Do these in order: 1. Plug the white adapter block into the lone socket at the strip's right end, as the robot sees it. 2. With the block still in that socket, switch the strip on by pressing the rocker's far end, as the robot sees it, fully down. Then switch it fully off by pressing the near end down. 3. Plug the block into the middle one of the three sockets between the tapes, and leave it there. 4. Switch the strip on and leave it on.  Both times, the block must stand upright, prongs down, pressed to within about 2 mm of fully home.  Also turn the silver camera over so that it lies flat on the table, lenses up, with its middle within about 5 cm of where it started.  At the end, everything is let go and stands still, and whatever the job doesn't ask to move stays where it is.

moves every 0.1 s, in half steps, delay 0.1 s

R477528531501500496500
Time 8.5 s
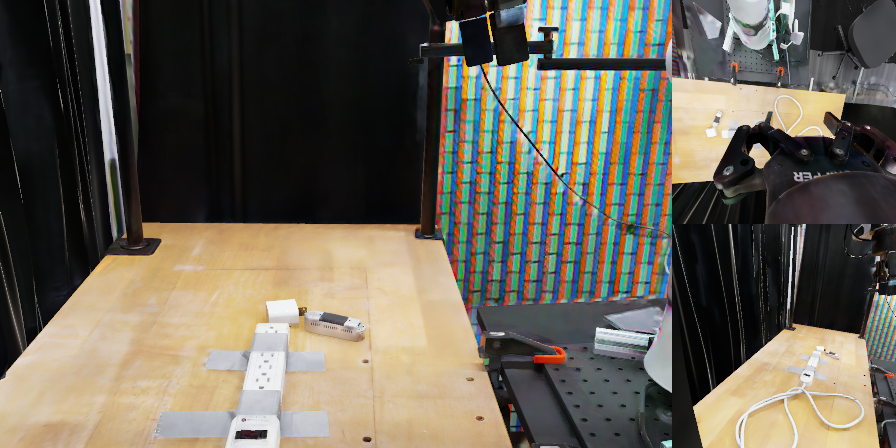C520 R533521387522597489506488401088e634446418

R457554561504498491500
R435580590505498486500
R425592605505496482500
R419596607505496482500
R417594605505496482500
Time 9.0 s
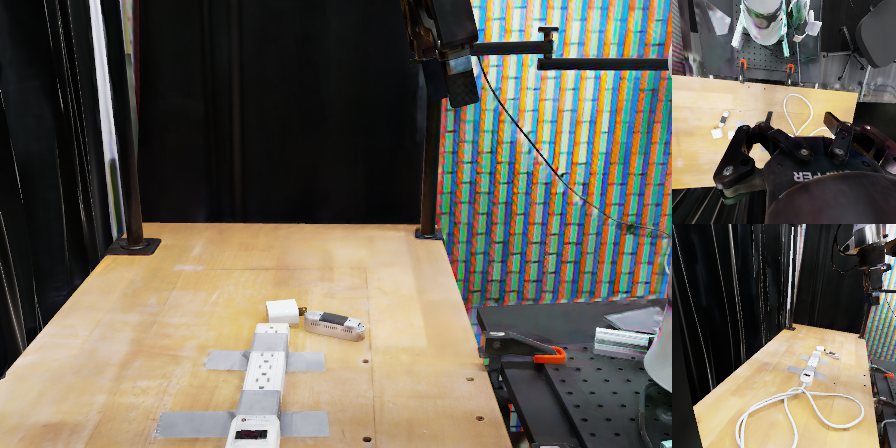C520 R525534401528596492506490401088e622443418

R414588604505496482500
R412582605505494482500
R408582606505494482500
R406584606505494482500
R407586608507494479495
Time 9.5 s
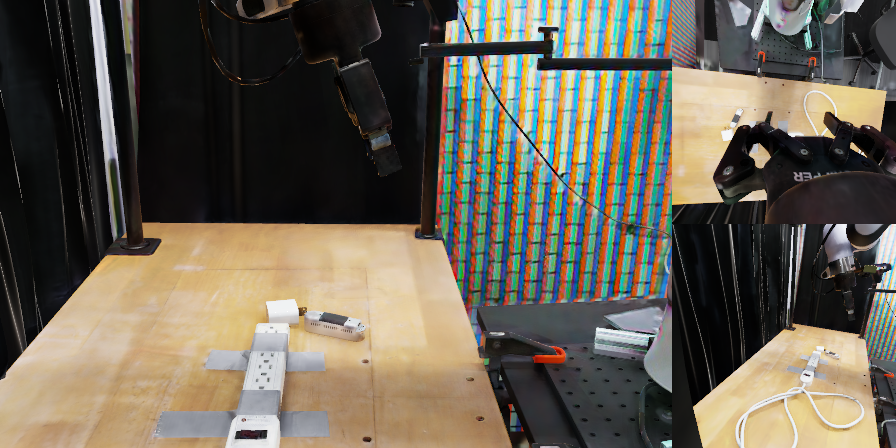C520 R512551419537593495506492400088e598441418

R407586608507494479495
R405588609507494481485
R403588609505496482490
R404588611505496482481
R404590613505496482490
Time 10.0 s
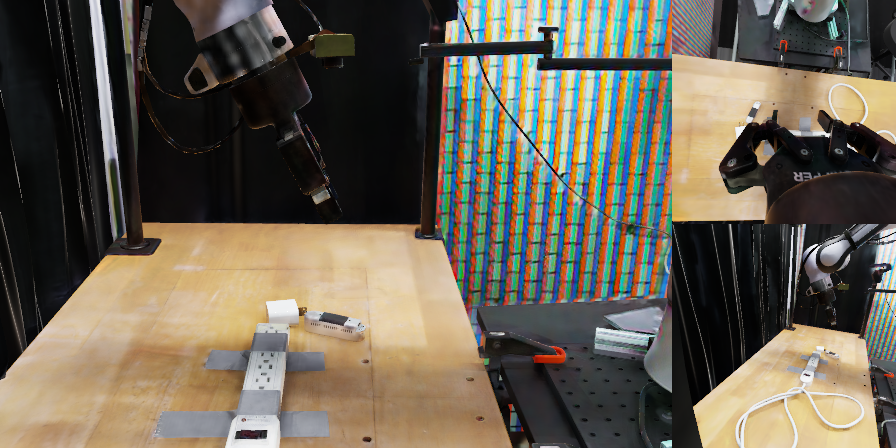C520 R499568438546589499507495400071e571449421

R404590613507494481489
R406590612507494479500
R408588612506494478500
R410586611506494478500
R408586612506496478500
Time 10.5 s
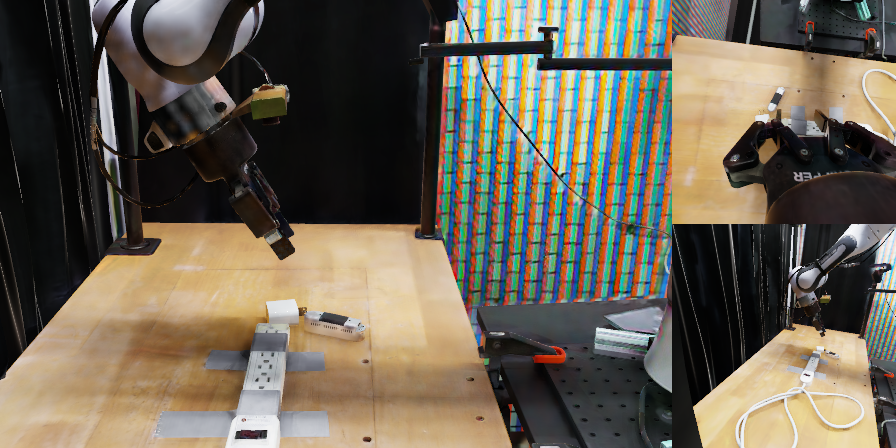C520 R485585457554584503508499400060e547466427

R409588614505496480500
R436584584504496484500
R467582554503496489500
R489566530502496491500
R498546517502496493500
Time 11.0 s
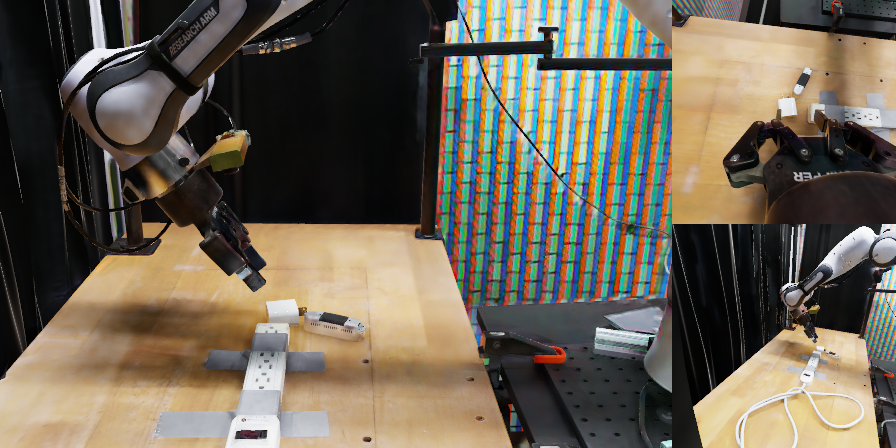C520 R477601470560580505509500400060e534485432

R495524514
R492514515
R490506515
R490504515
R490502515
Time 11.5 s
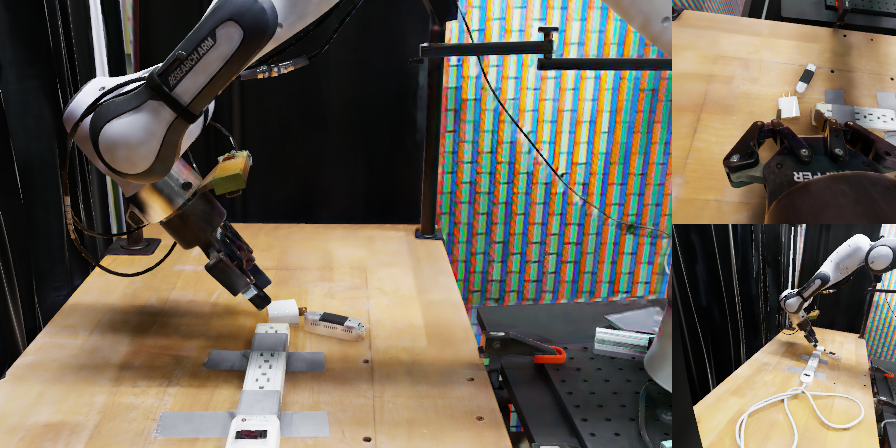C520 R478607470562578505509499400060e531489433

R490502515
R490500515
R490500515
R491500513
R494500508
R497500505
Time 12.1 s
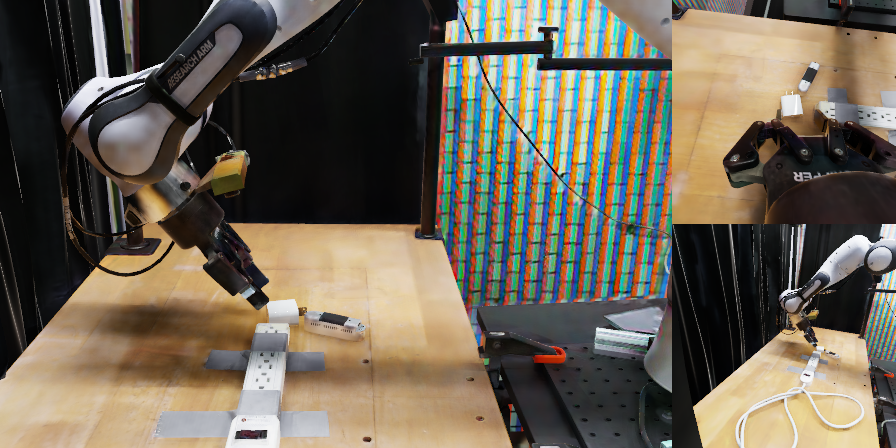C520 R477607471561579507510501401060e531490433

hold
hold
R504498499
R504496499
R503496497
R503496497
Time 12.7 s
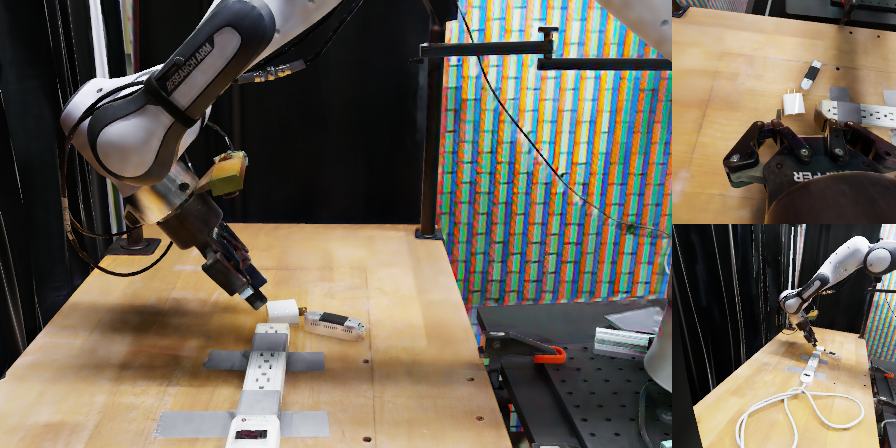C520 R476607472561579507511501401060e531491433

R501498498
hold
hold
R509510502498494501500
R518520504498486501500
R526530505501482502500
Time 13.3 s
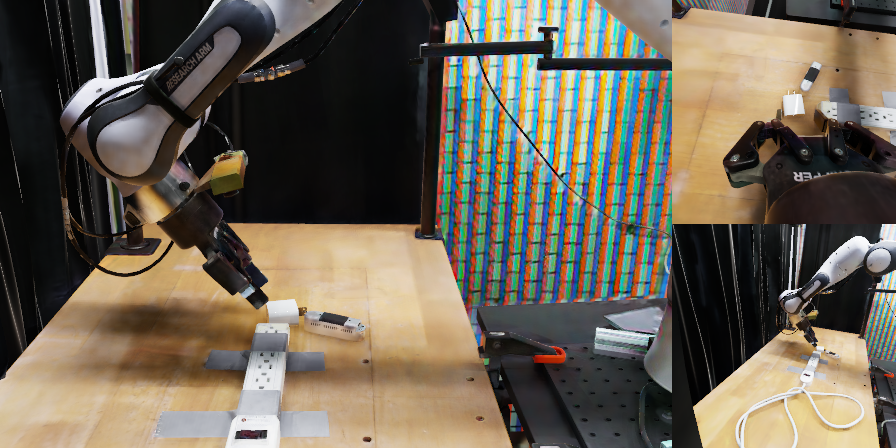C520 R477607472562578508513500401060e531491433

R530540502501482502500
R531538498501486502500
R530532496499490504500
R524524496499492504500
R522518496499496504500
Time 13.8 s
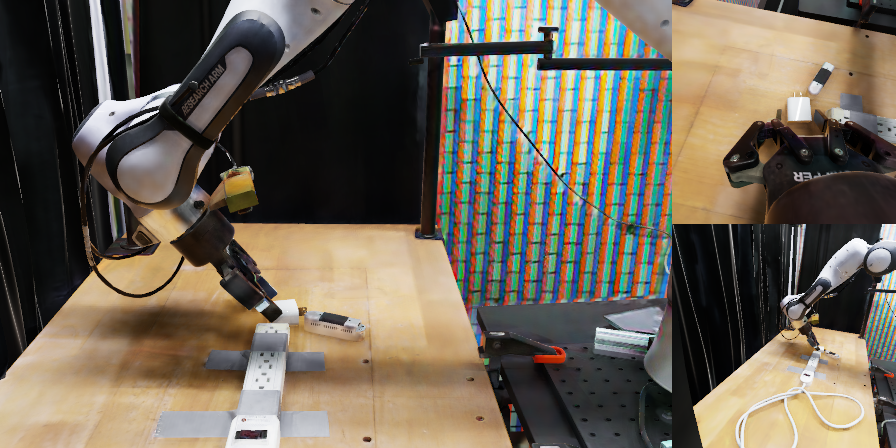C520 R481614474562578513520500402060e531491432

R517510495
R515506496
R514504496
R512504497
R512502497
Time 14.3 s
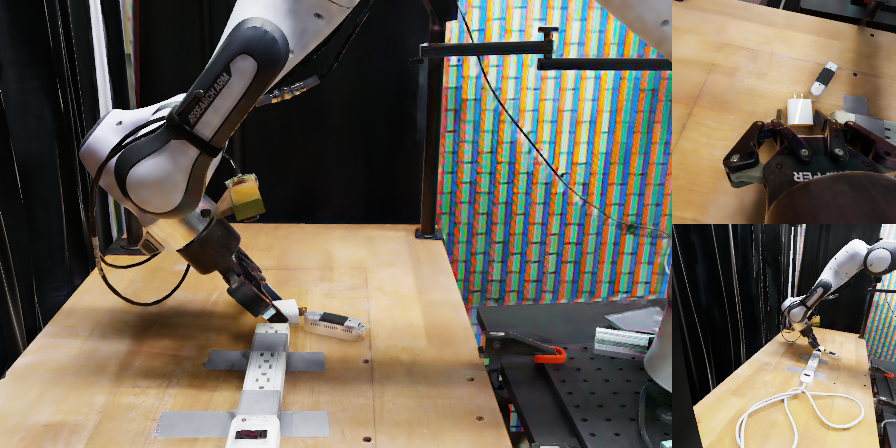C520 R482616474562577513521499402060e531491432

R510500497
R510500497
R510498497
R510498497
R512498497
R511496495
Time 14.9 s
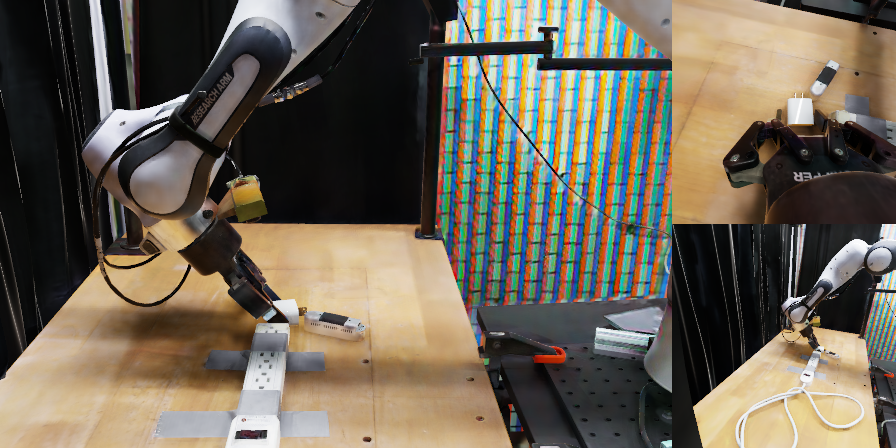C520 R482616474561578513521500402060e531490432

R509498495
R505498497
hold
hold
hold
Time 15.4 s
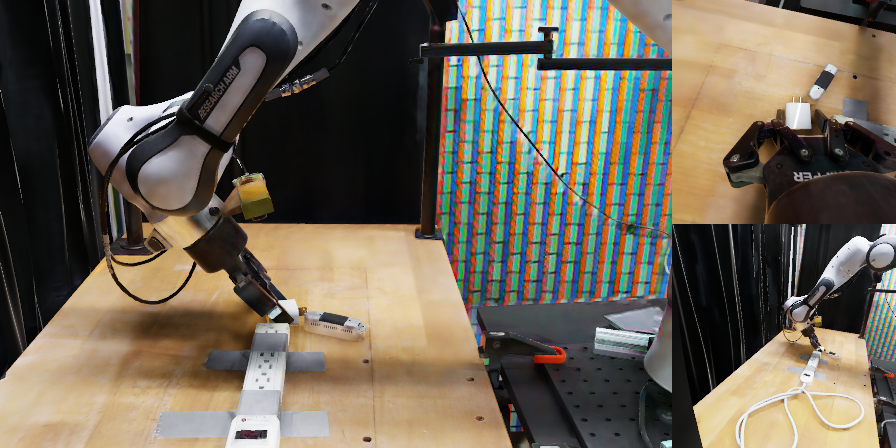C520 R484615473560579513521499402060e532488432

R496502499
R496502499
R496502501
R496502501
R496502501
R498502501
R498502501
R498502501
R498502501
R498502501
R498502501
R498502501
R498502501
R498502501500500500460
R498502501500500500460
R498502501500500500460
